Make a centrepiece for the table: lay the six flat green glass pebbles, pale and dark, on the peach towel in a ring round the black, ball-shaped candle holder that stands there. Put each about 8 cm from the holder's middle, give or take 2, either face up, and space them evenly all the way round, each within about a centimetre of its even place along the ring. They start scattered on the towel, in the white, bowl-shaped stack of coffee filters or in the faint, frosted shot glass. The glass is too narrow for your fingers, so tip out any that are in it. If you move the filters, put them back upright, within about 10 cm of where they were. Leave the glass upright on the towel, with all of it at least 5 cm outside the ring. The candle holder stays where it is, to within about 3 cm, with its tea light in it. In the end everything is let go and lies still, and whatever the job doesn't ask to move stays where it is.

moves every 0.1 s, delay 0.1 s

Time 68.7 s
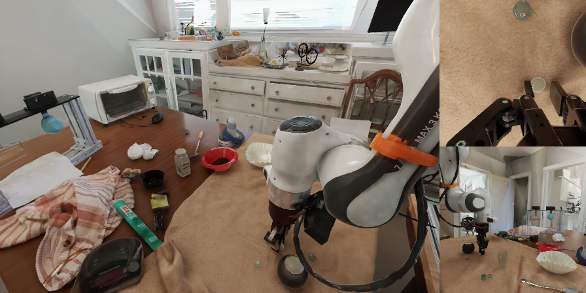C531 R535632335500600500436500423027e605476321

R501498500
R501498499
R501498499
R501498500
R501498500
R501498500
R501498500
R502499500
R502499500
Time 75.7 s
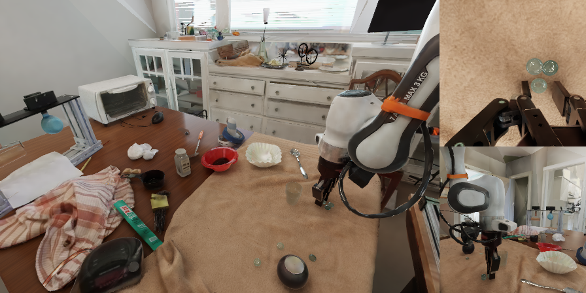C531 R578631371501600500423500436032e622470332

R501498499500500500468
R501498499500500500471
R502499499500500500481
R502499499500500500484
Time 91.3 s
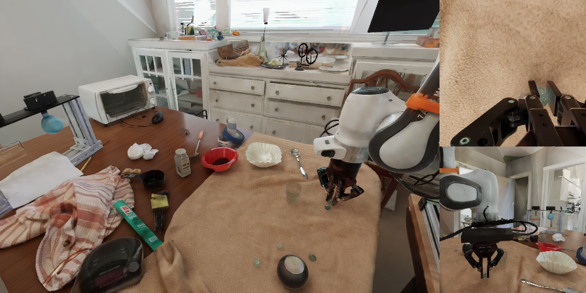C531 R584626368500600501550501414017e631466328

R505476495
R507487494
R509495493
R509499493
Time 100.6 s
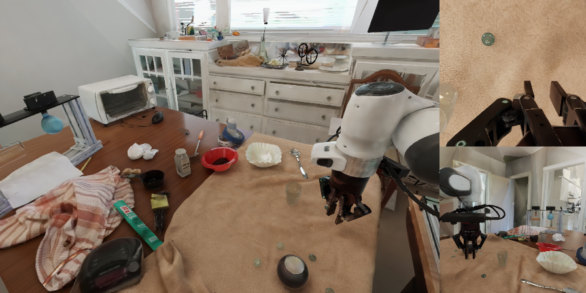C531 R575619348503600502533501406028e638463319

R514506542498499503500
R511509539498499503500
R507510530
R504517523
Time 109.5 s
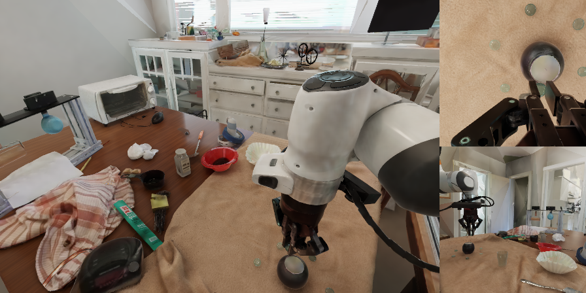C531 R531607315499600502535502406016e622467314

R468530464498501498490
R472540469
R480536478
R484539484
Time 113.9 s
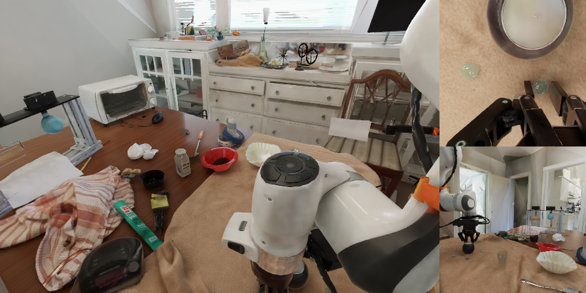C531 R521631304500600500534500406027e599480314

hold
hold
hold
R500491500
R500483500
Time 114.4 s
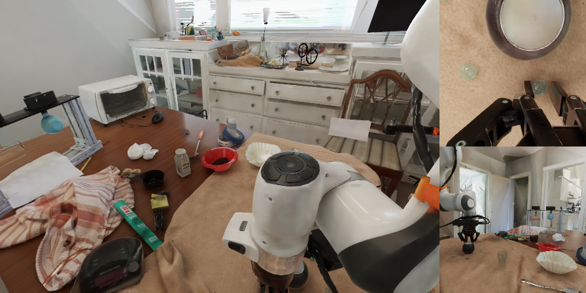C531 R521631304500600500534500406027e600479314

R502465501
R504451502
R509438505501500498514
R513431508501500498514
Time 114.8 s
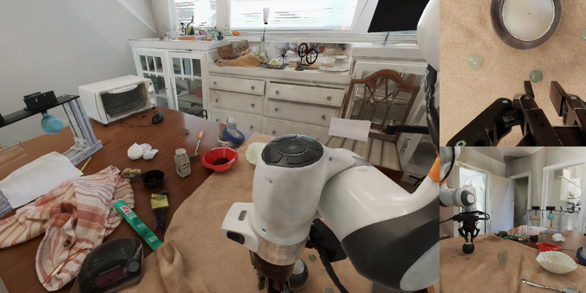C531 R520620304499600499534500406030e606475314

R520429513501500499532
R525431516501500499523
R529437518501500499540
R529442518501500499532
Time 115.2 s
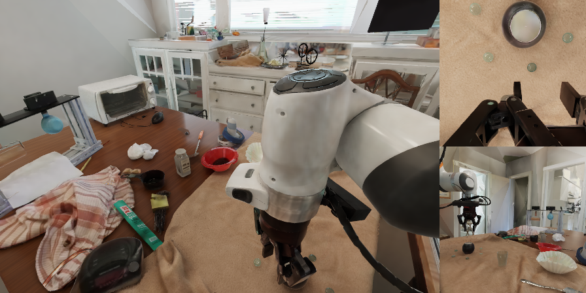C531 R524600308500600500534500406058e621467313

R524455514500500499529
R519466510500500500520
R512480506500500500511
R507491504
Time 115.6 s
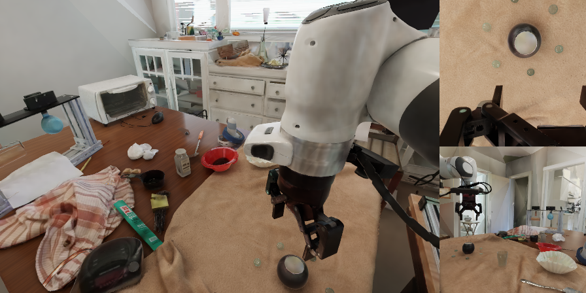C531 R530587311499600500534500406088e633464311

R504497502
R501500502
R500500502
R499499502
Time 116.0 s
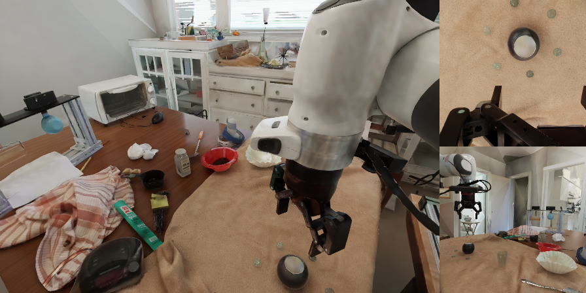C531 R531587311499600500534500406088e636463311

R499499502
R498499501
R498499501
R497499500
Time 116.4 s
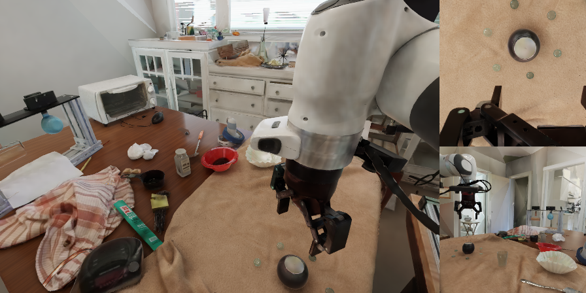C531 R532587312500600500534500406088e636463311

R497498500
R497499500
R498499499
hold
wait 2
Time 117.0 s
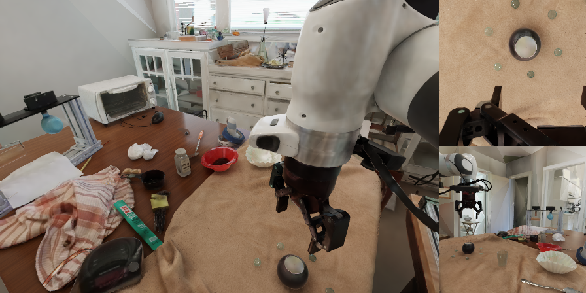C531 R531586312500600500534500406088e636463311

hold
hold
hold
hold
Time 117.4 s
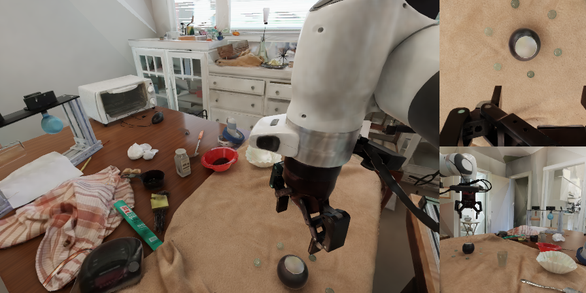C531 R531586311500600500534500406088e636463311

hold
hold
hold
hold
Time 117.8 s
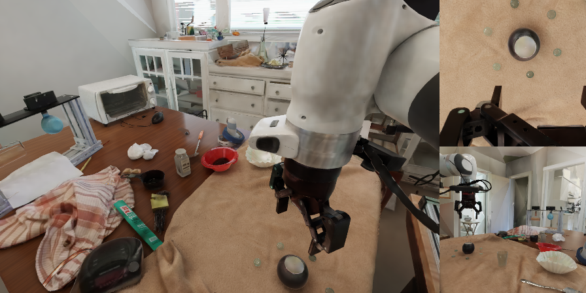C531 R531587311500600500534500406088e636463311

hold
hold
hold
hold
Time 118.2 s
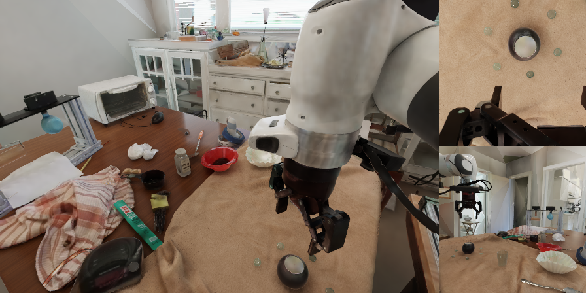C531 R531587311500600500534500406088e635463311

done
